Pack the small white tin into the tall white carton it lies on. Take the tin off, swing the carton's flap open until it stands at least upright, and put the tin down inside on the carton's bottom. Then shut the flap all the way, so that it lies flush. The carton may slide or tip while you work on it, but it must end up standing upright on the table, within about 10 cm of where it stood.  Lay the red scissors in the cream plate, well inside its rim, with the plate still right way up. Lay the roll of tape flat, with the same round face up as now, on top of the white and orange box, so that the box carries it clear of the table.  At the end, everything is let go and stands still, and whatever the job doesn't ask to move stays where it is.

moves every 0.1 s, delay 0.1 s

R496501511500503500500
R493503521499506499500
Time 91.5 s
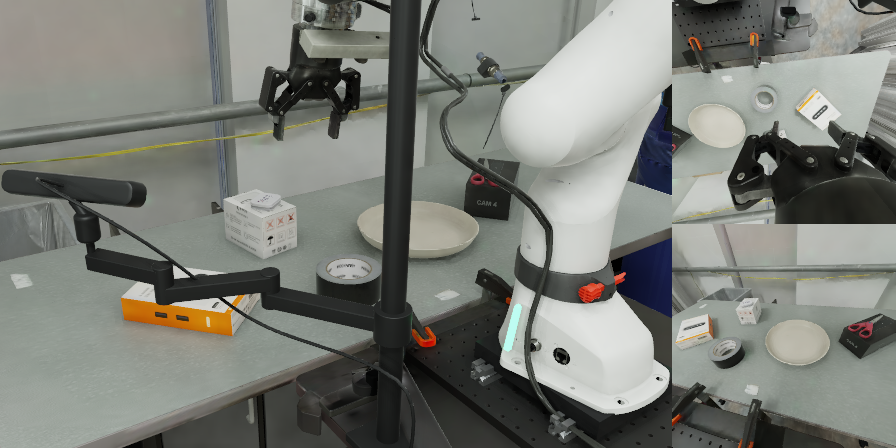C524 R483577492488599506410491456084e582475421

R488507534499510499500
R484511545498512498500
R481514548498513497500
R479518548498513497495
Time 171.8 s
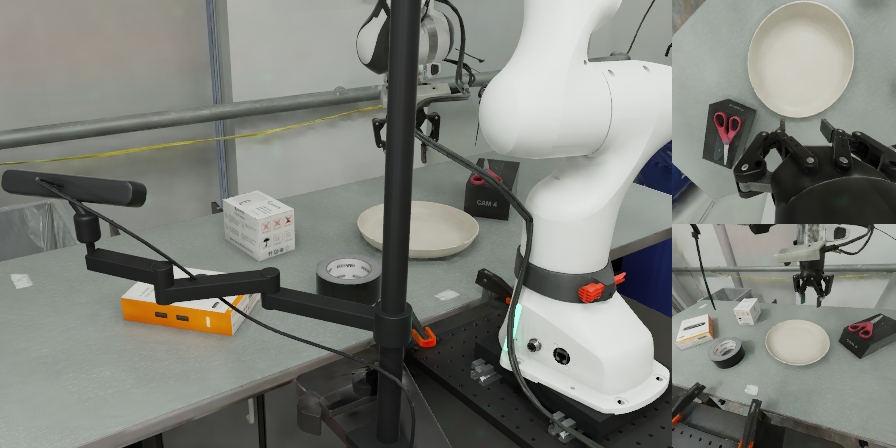C524 R536620591509600501401509496063e557488495

R534495518501508504500
R539496521501508504500
R532498518501507503500
R533500519500507503500
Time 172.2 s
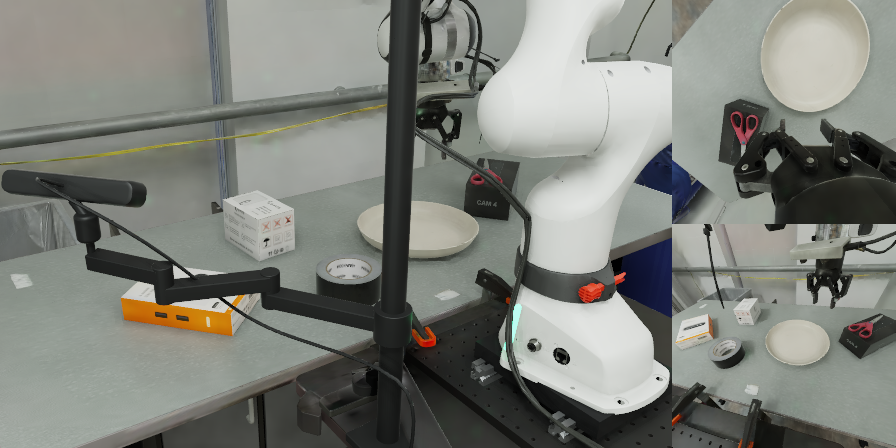C524 R549618596506600501400506504063e561489496

R534502520500508503500
R538503522499508503500
R532502518499507503500
R534503519499507503500
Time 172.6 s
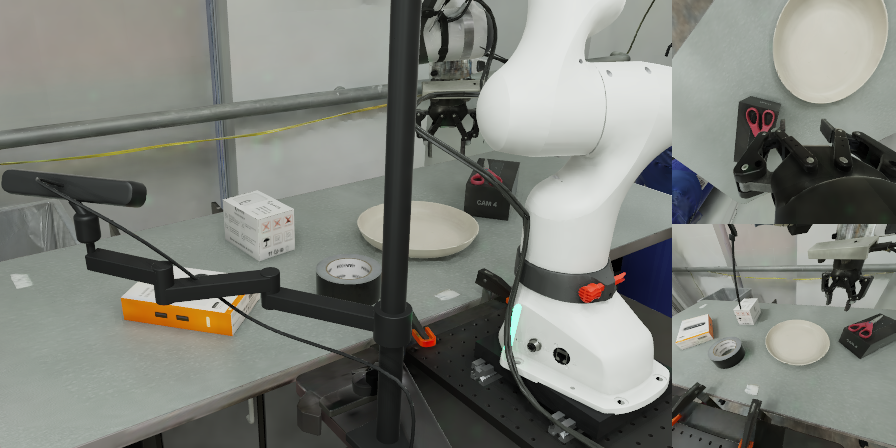C524 R558619600505600501401505510063e564490498

R535503520499507503500
R538503521499507503500
R532503519499506502500
R529504517499504502500
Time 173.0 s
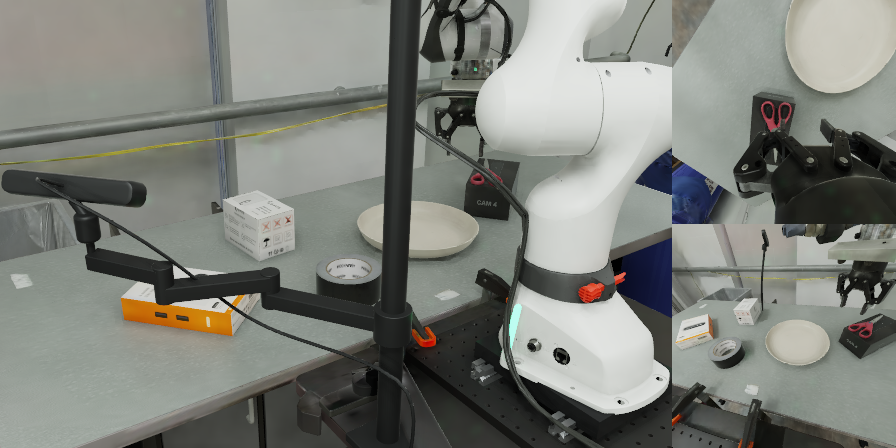C524 R569619605503600501401503517063e567493501

R524505515
R520505514
R518504513
R516503511
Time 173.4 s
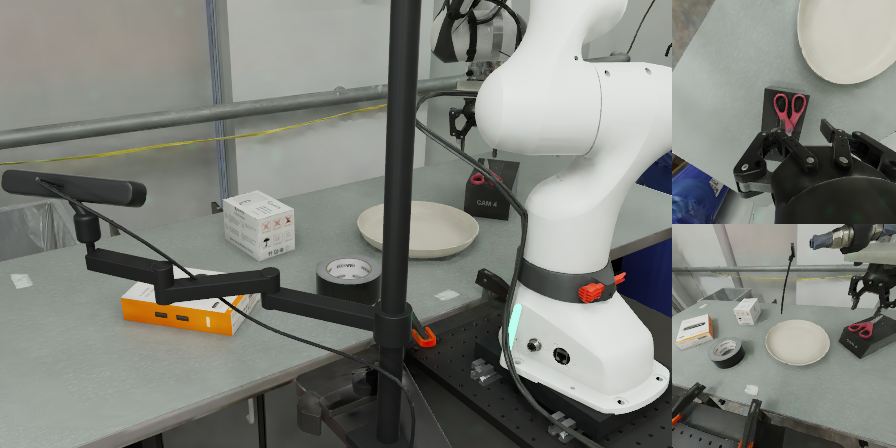C524 R577621608502600501402502519063e570495504

R513502510
R511502508
R510501508
R510501507
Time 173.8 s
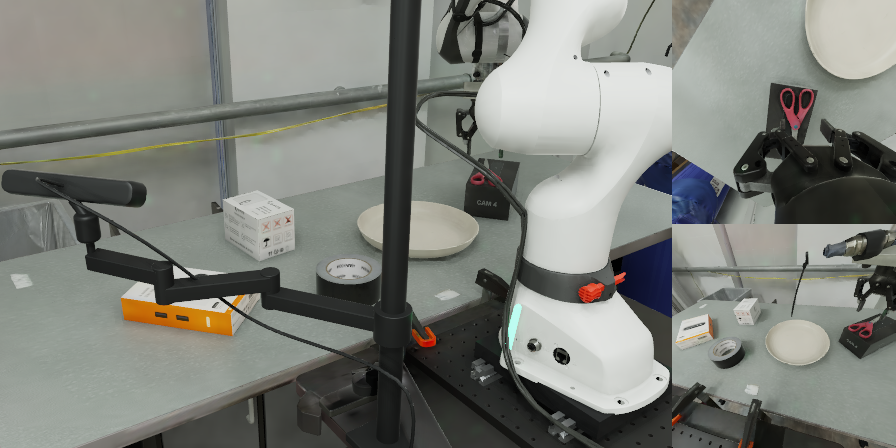C524 R581622610502600500402502519063e572498506

R511501507
R509501506
R506500505
R503500504
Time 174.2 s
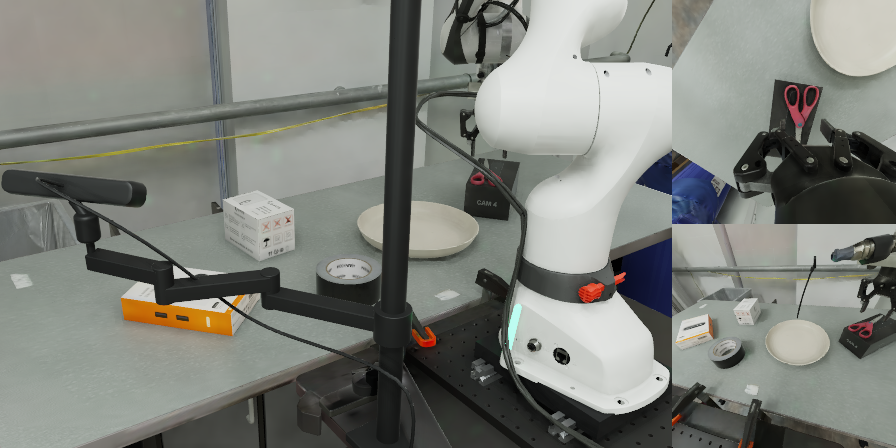C524 R583623611502600500402502519063e572498507

R502499503
R501499502
R501499502
R502499502
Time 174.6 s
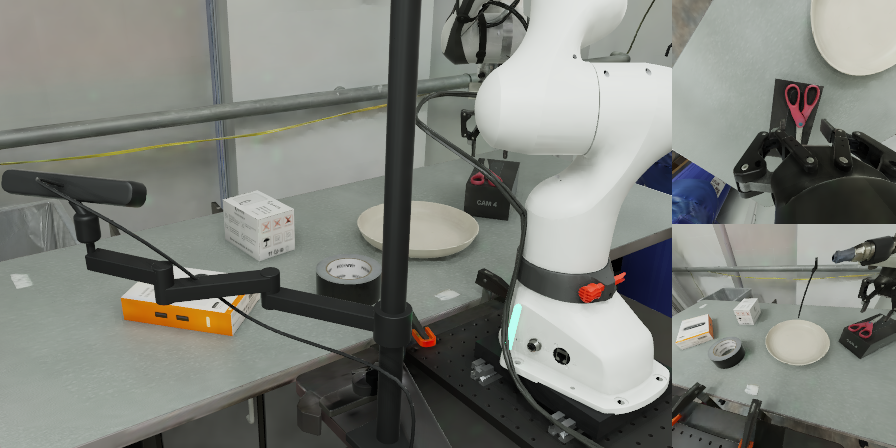C524 R583623611502600500402501519063e573499507

R501499502
hold
hold
hold
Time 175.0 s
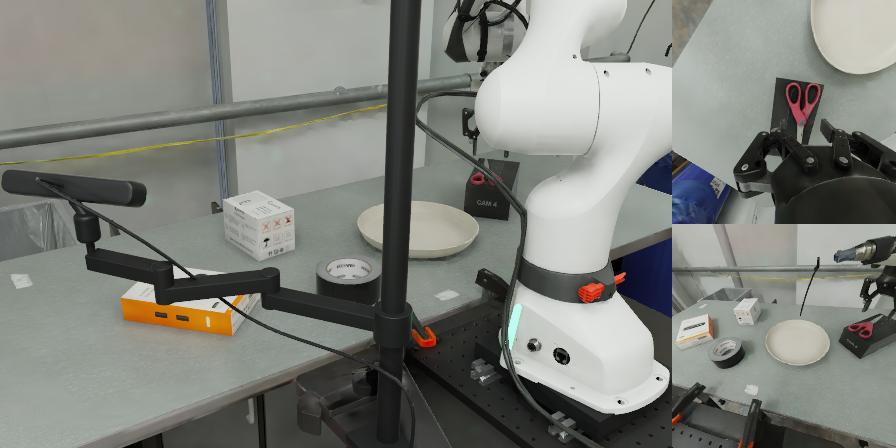C524 R584622612501600500402501520063e573499507

hold
hold
hold
hold
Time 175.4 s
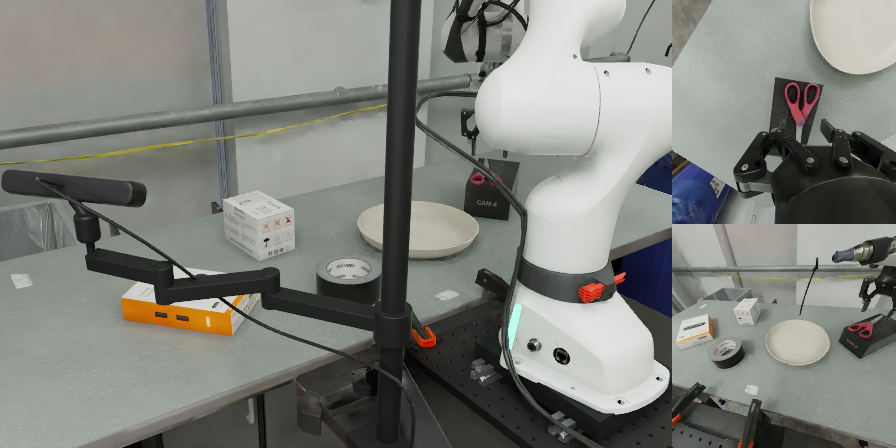C524 R583622612501600500402501519063e572500508

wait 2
R500506503
R499513506500499500500
R499522507
R499529508
R499528508
R499524508
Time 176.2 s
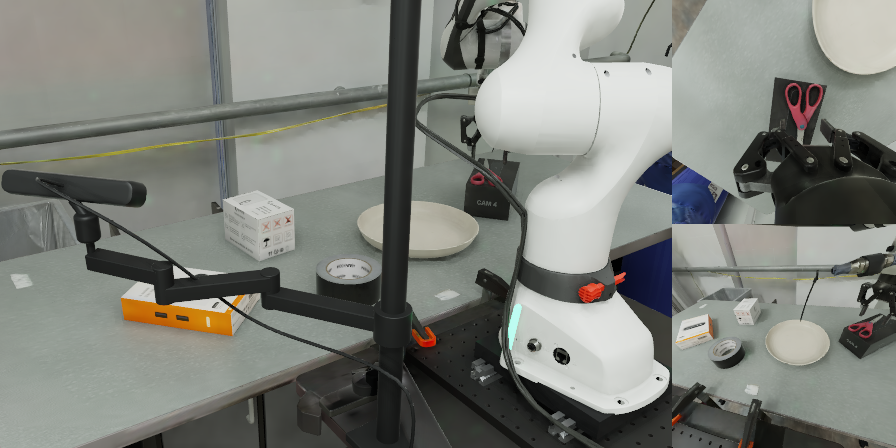C524 R583629612501600498402502519063e572503510

R499515508
R499507508
R499502507503498500500
R499500507503498500500
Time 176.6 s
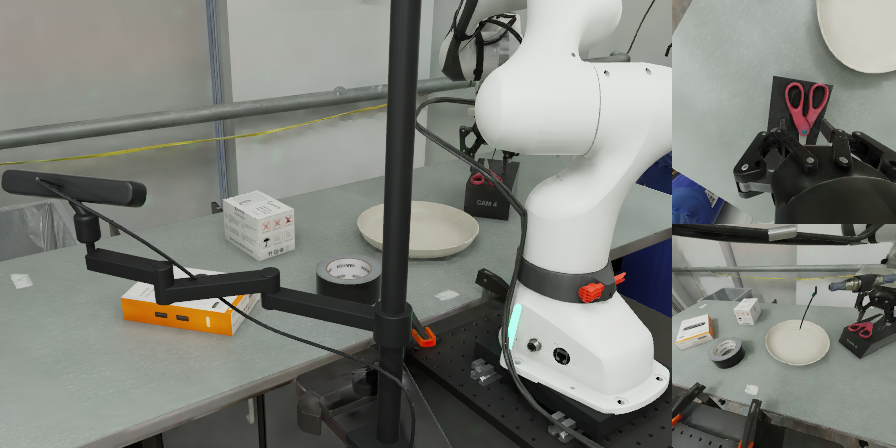C524 R583633612501600497402502519063e572505512

R499500506503499500460
R499500505502499500460
R499501504502499500460
R499501502501499500460
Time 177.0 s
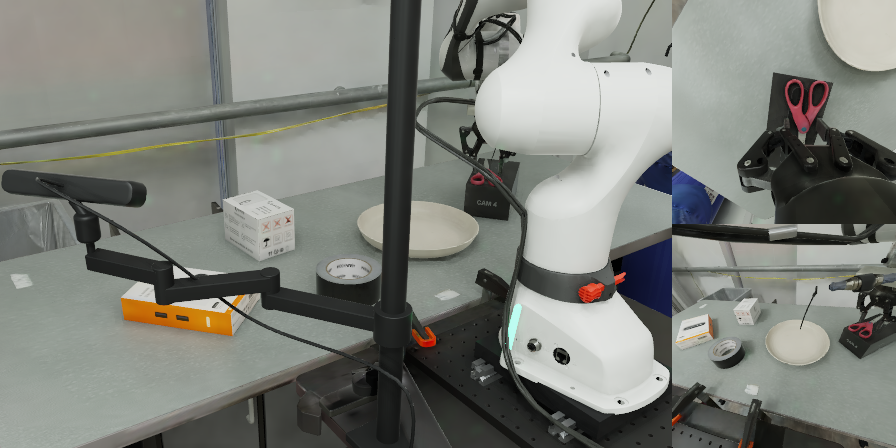C524 R583632614502600499402502518040e572505512

R499501501501500500461
R499501500500500500467
R499501499500500500467
R500501499500500500467
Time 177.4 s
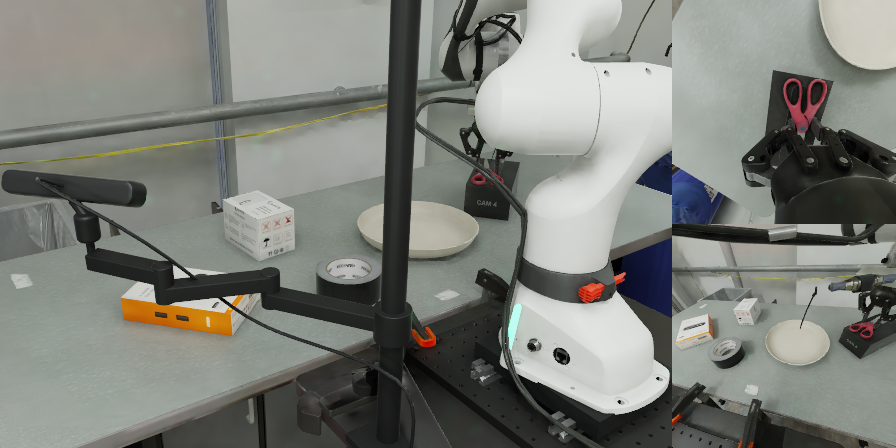C524 R583632614502600500402502517034e572505512

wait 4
R497491496
R495481493
R485478482
R477475471
R472475461
R469478454
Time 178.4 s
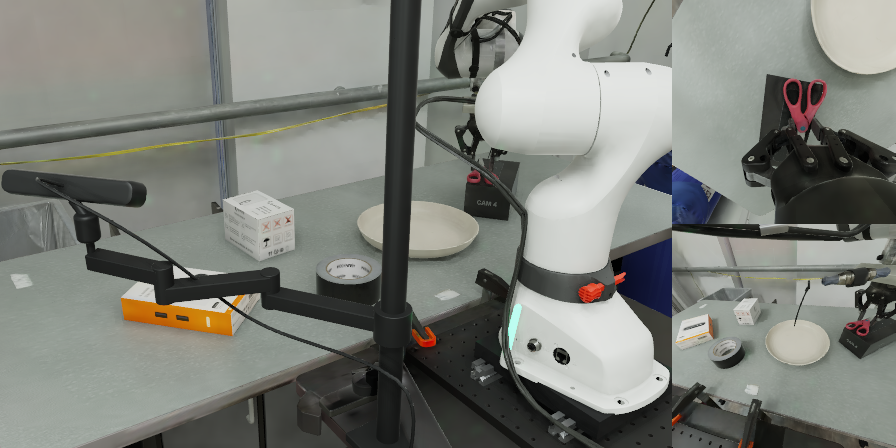C524 R577630611501600500401501516034e570502509

R469481451
R470484449
R481486459
R481488460
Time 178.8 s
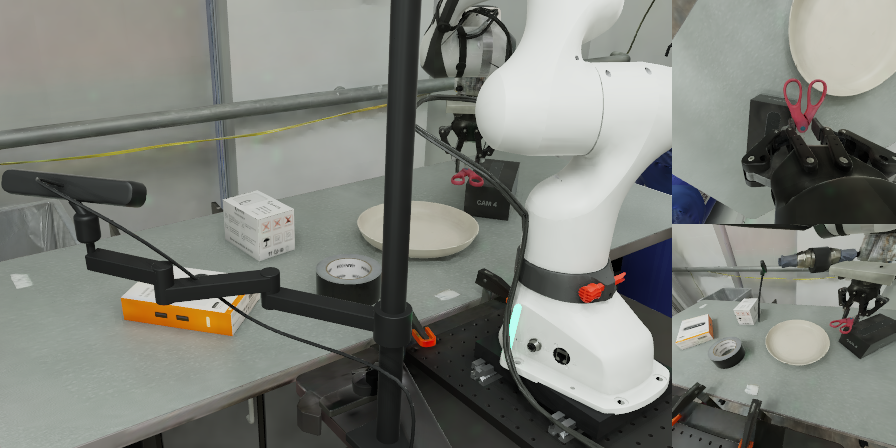C524 R568628602501600500401501516034e567496504

R481490460
R476491456
R482491464
R480491463
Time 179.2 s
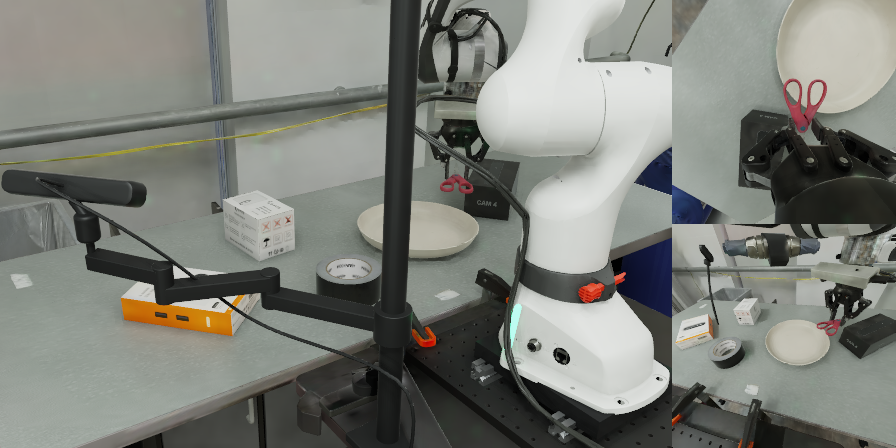C524 R559629592500600499401500516034e564491499

R480492462
R477494459
R483493466
R482496466
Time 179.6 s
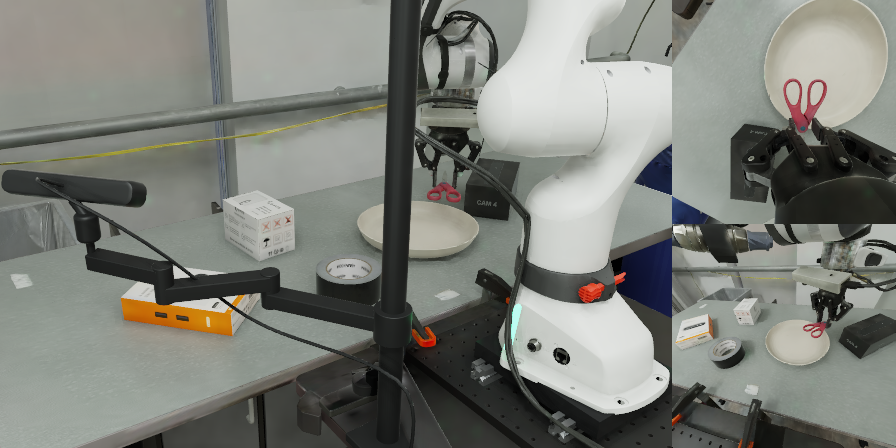C524 R553630584500600499401500516034e562488496

R481498465
R478501461
R484498468
R484503469
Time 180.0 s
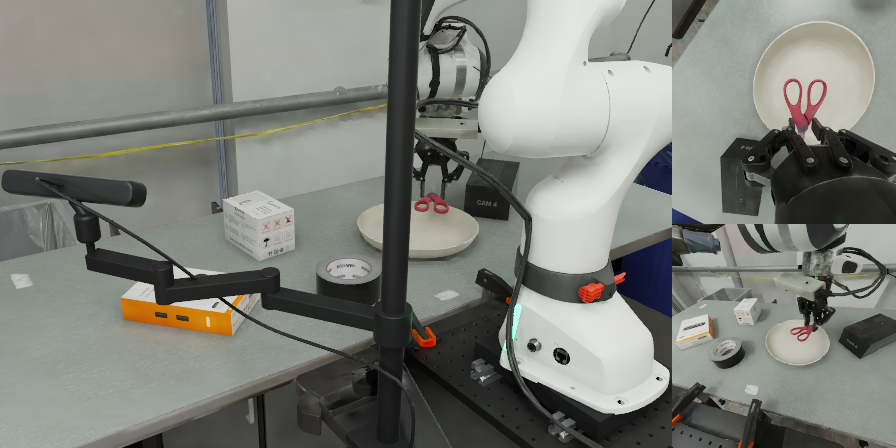C524 R545633575500600499401500516034e560486493

R485507470
R484512470
R488509475
R493512484
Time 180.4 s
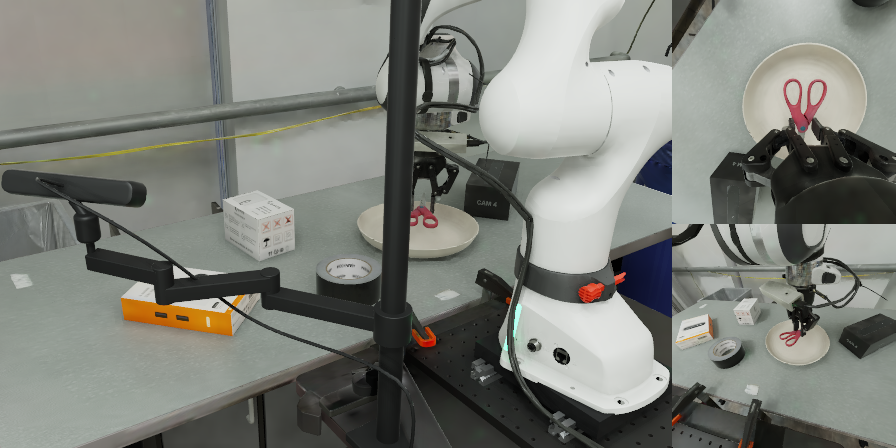C524 R539637567500600499401500516034e557486492

R499515492
R502517497
R503518499
R502516500
